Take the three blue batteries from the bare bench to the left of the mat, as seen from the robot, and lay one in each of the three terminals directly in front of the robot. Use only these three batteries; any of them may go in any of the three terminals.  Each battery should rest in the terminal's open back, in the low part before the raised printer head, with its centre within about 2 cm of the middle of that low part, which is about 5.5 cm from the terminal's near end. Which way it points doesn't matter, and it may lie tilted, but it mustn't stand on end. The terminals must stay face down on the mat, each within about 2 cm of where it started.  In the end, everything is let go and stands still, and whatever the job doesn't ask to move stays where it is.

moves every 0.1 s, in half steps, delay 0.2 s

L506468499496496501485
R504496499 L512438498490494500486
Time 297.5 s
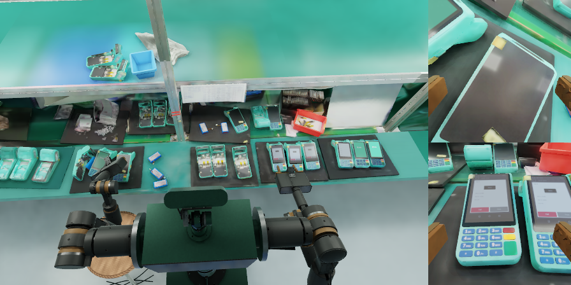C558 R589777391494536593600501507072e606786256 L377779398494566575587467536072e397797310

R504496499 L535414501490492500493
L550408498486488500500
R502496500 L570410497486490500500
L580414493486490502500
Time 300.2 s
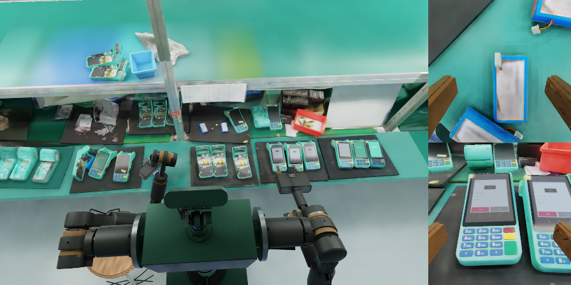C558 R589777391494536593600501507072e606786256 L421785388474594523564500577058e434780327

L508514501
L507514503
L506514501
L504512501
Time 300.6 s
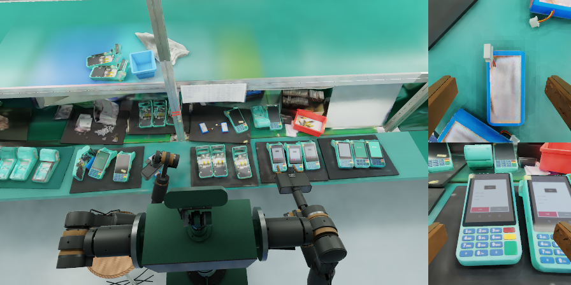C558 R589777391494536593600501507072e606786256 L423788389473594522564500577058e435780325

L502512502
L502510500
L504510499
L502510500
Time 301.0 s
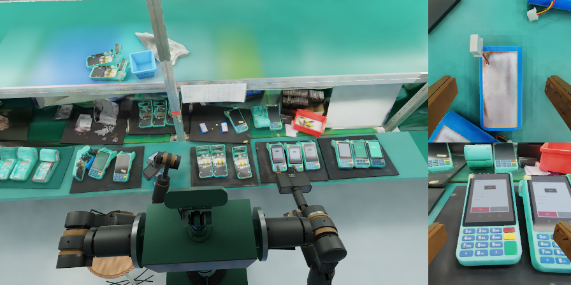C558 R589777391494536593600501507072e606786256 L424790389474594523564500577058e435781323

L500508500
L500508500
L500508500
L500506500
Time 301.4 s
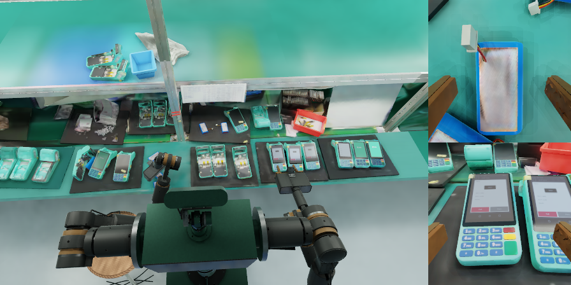C558 R589777391494536593600501507072e606786256 L424792389474594523564500577058e435782322

L500506500
L500504500
L500504500
L500504500
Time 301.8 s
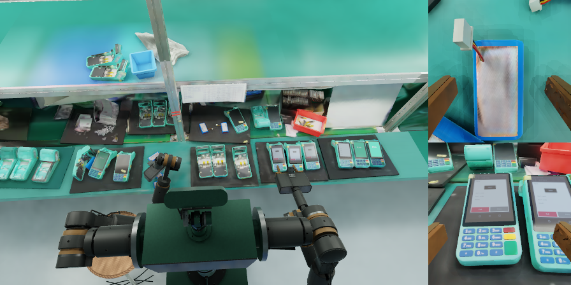C558 R589777391494536593600501507072e606786256 L424793389474594523564500576058e435782321

L500506500
L500506500
L500506498
L500504498
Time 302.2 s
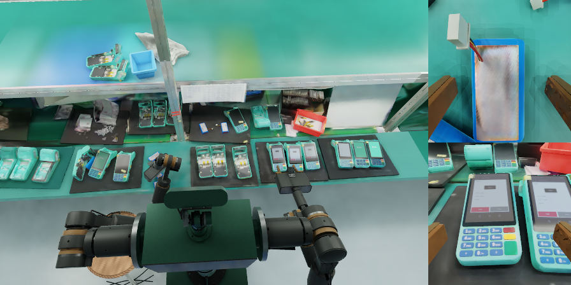C558 R589777391494536593600501507072e606786256 L424794389474594523564500576058e435782321

L500504500
L500506500
L502506500
hold
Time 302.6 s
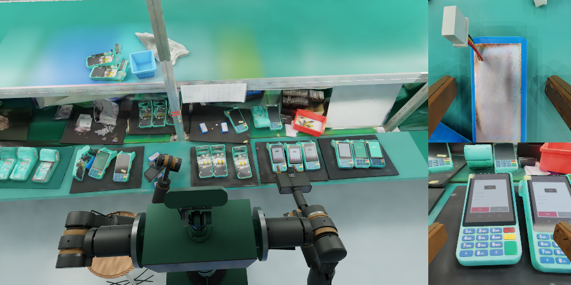C558 R589777391494536593600501507072e606786256 L424795389474594523564500577058e434783320

hold
hold
hold
L500500500500500500468
L500500500500498500468
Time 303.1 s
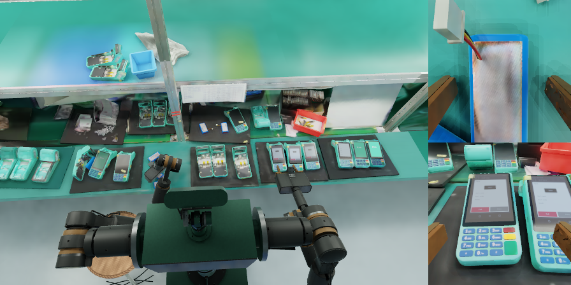C558 R589777391494536593600501507072e606786256 L425795389474594523564500577058e434783320

L500500500500500500477
L500500500500500500488
L498500500500500500491
L500500500500500500491
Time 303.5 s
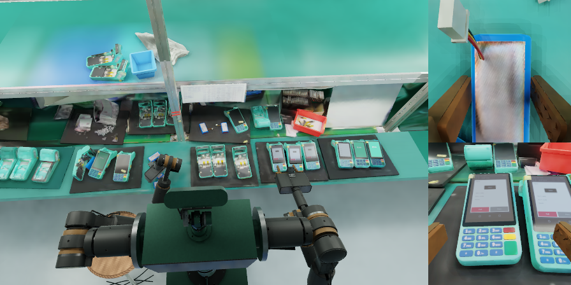C558 R589777391494536593600501507072e606786256 L424795389473594522564500577036e434783320

L500500500500500500491
L500486500
L500472500
L507448503500506500490
L513428504500512500490
L533416507502520500490
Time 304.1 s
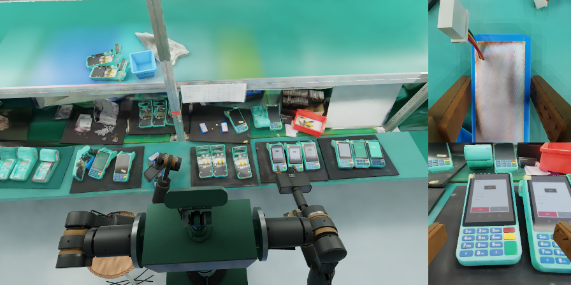C558 R589777391494536593600501507072e606786256 L424792389473594522565501576036e435781322

L550414508502526500490
L533448507502516500490
L509484505
hold
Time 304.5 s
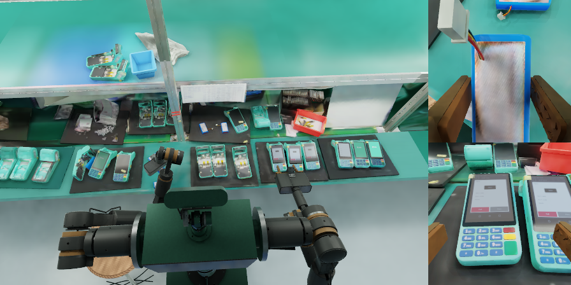C558 R589777391494536593600501507072e606786256 L431776390477594526575500566036e439774331

hold
L522502511502512500490e502498500
L582506533502538502490e512494496
L655512546503564504490e522486497
L706522534502580502490e527482494
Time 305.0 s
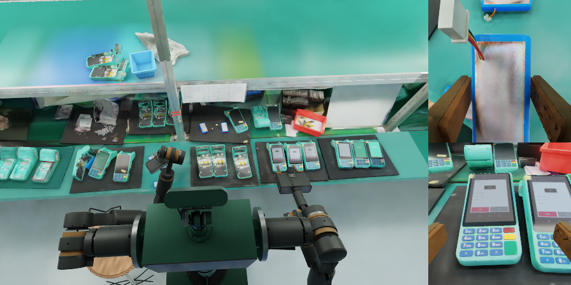C558 R590777391494536593600501507072e606786256 L437775392479594529580500559036e441773331

L715534504498580500490e527482494
L685538480496566501490e523484494
L616526477496542501490e515490495
L544510487498516500490e508496499
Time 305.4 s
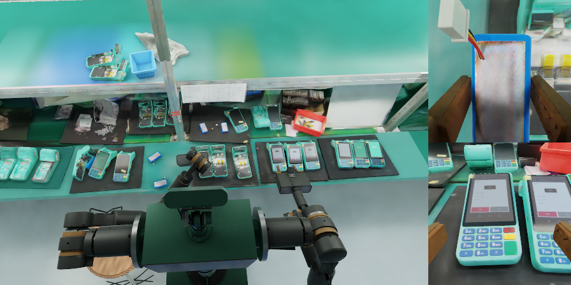C558 R590777391494536593600501507072e606786256 L478781397497593536600500508036e445770330

L508502497
hold
hold
hold
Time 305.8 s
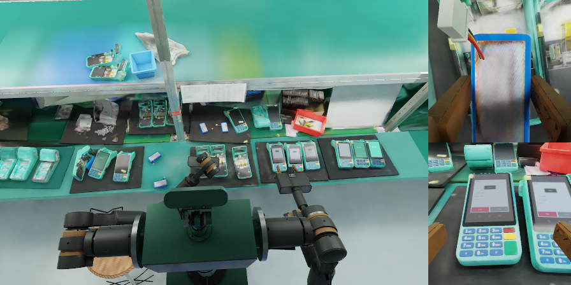C558 R590777391494536593600501507072e606786256 L488784395501594535600501495036e447769330

L500504502
L500510502
L500512502
L500510502
L502508500
L500508500
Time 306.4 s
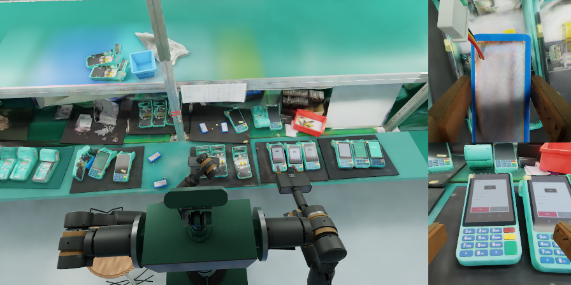C558 R590777391494536593600501507072e606786256 L489785395502594535600500495036e446769330

L500508500
L500506500
L500506500
L500506500
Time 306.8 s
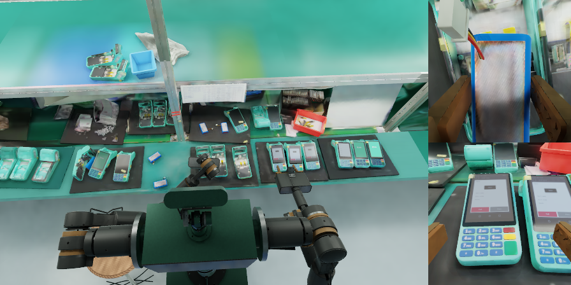C558 R590777391494536593600501507072e606786256 L489786395502594535600500495036e446770329

L500506500
L500506500
L500504500
L500504500e507500491
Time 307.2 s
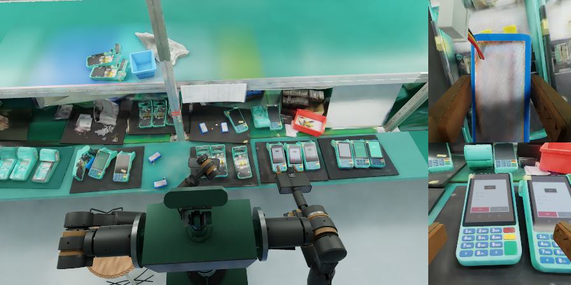C558 R590777391494536593600501507072e606786256 L489787395502594535600500495036e446770329

L500506500e506500489
L500506498
L500504500
L500504500
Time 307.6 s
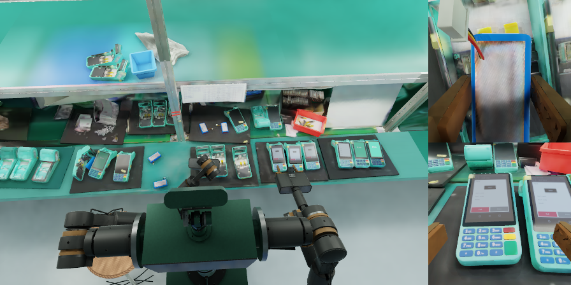C558 R590777391494536593600501507072e606786256 L489789395501594535600500495036e446771328

L500506500
L500506500
hold
hold
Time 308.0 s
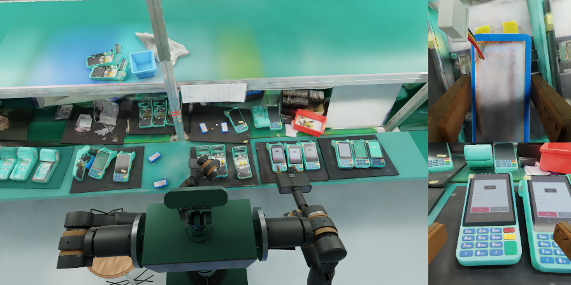C558 R590777391494536593600501507072e606786256 L489789395502594535600500495036e446771327

hold
hold
L500500500500500500514
L500500500500500500512
L500500500500500500506
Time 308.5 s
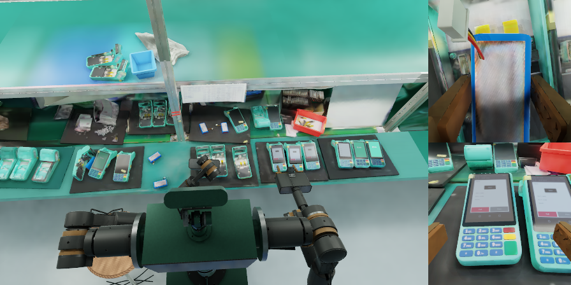C558 R590777391494536593600501507072e606786256 L489790395502594535600500495038e446771327

hold
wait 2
L500486500
L500472500
L496448503500506498500
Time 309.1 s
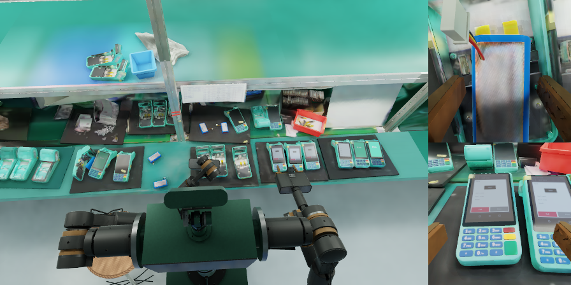C558 R590777391494536593600501507072e606786256 L489790395501594535600500495047e446771328

L490428504500512498500
L471418511500520500500
L454414515502528500500
L437414522502530498500
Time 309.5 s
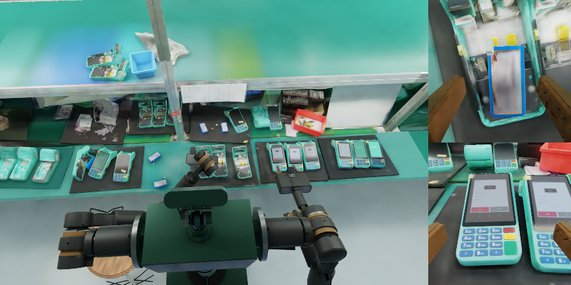C558 R590777391494536593600501507072e606786256 L486778395504594534599500488047e448766331

L423420524502530500500
L417424525502530500500
L413428526502530500500e456464570
L450456518502516500500e469478546
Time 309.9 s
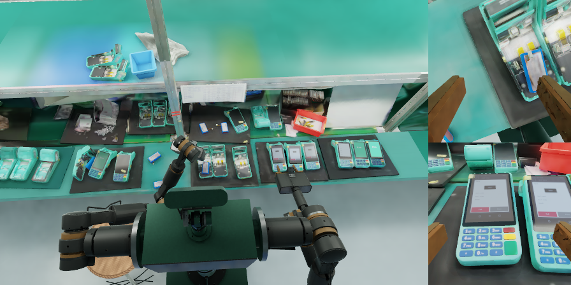C558 R590777391494536593600501507072e606786256 L472761399512594532594500465047e444760342

L485484508
hold
hold
hold
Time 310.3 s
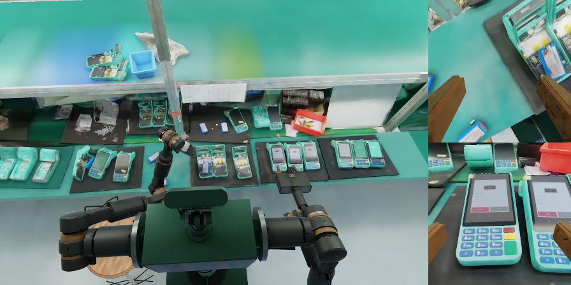C558 R590777391494536593600501507072e606786256 L463754402515594531590501456047e438757349

L493512505500504500500e490508502
L471542519496516503500e459528509
L438576532493528505500e420548517
L407598539492538503500e385562516
L383604539494542501500e360564512
L366596534498540500500e345558505
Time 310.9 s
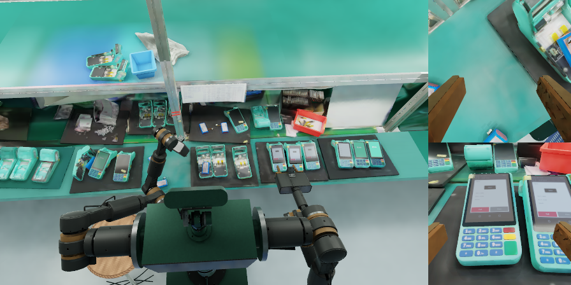C558 R590777391494536593600501507072e606786256 L456765406518595525581500441047e427763351

L362574524502538498500e345544496
L371552517504532497500e361530490
L396530511506524497500e389516487
L436514504504514497500e432508491
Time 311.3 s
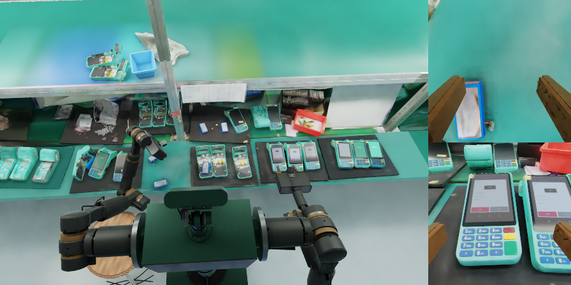C558 R590777391494536593600501507072e606786256 L430783413526595518558499419047e398774352

L474506500e475502496
L496502501
L500500500
hold
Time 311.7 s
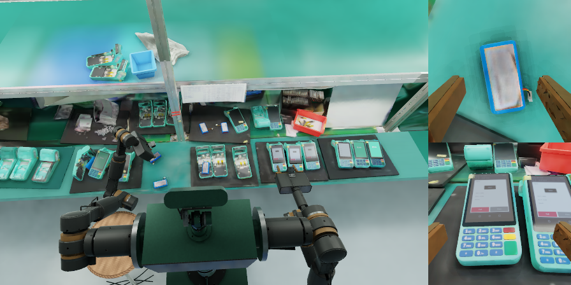C558 R590777391494536593600501507072e606786256 L418786414529594517551500414047e385775351

hold
L502508500500500500511
L504514499500498500511
L504516499
L504516499
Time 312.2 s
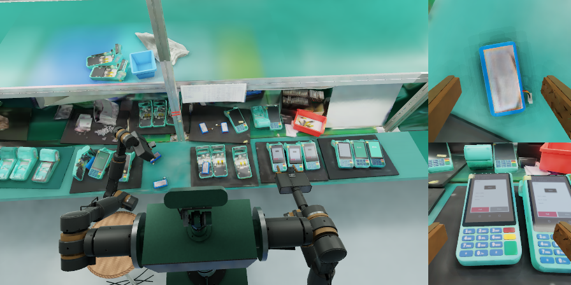C558 R590777391494536593600501507072e606786256 L418787414529594517551500414055e385776350

L504514497
L502512498
L502510500
L502510500
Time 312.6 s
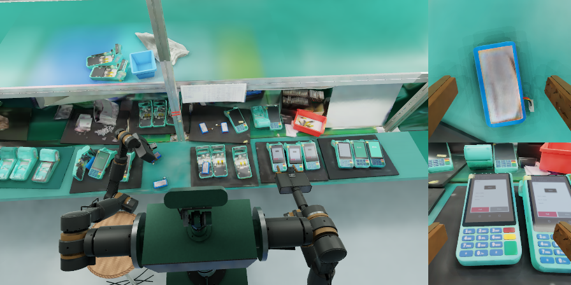C558 R590777391494536593600501507072e606786256 L419790413529594518551500414058e385777349

L500510500
L500508500
L502506498
L500506498
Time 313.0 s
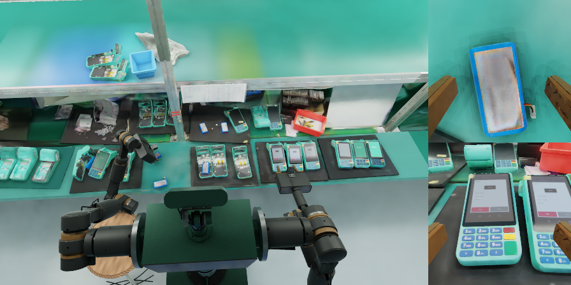C558 R590777391494536593600501507072e606786256 L420791413530594518551500414058e385778348

L500506500
L500506500
L500506500
L500506500
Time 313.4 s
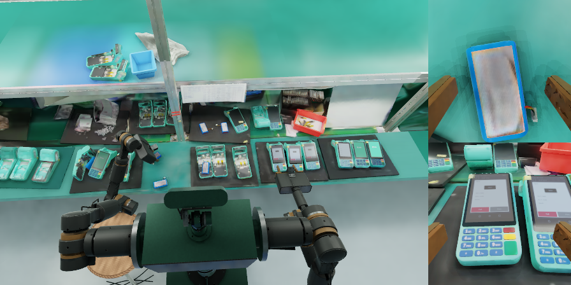C558 R590777391494536593600501507072e606786256 L420793413530594518551500414058e385779347

L500504500
L500504500
L500506500
L500506498
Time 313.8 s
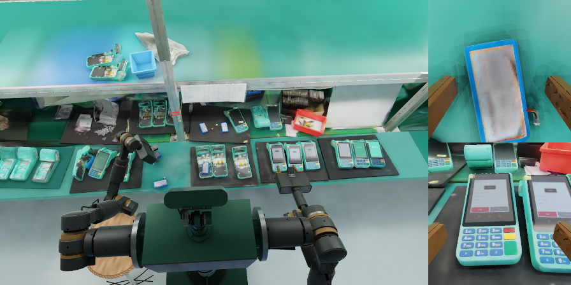C558 R590777391494536593600501507072e606786256 L420794413530594518551500414058e385779346

L500504498
L500504500
L500506500
L500504500
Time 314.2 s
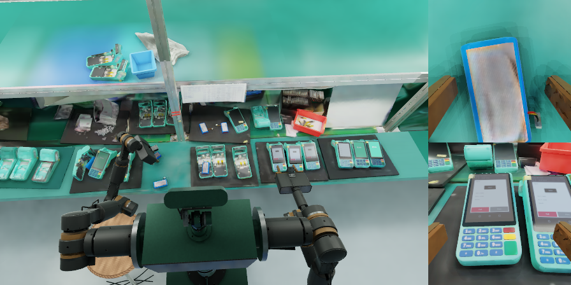C558 R590777391494536593600501507072e606786256 L420795413530594517551500414058e385780346

hold
hold
hold
hold
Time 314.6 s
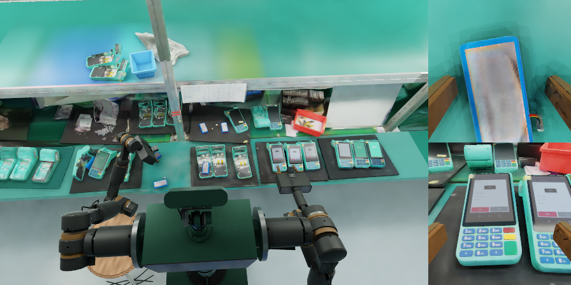C558 R590777391494536593600501507072e606786256 L420795413530594517551500414058e385780346

L500502500500500500468
L500500500500500500468
L500500498500500500477
L500500500500500500488
L500500500500500500489
